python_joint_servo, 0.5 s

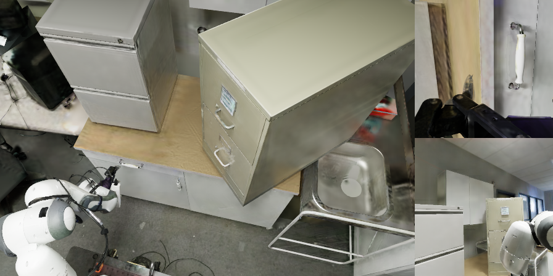R joints 42 24 -16 -135 -144 141 82, 564 190 15, 87 -3 -50, -50 1 -87, 87. Camera 96 -424 1420, 49 14 -86, 28 -96 0
arm.servo_j([0.730, 0.416, -0.278, -2.361, -2.515, 2.463, 1.425])
arm.gripper.move(0.087)

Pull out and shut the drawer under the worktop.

finish()
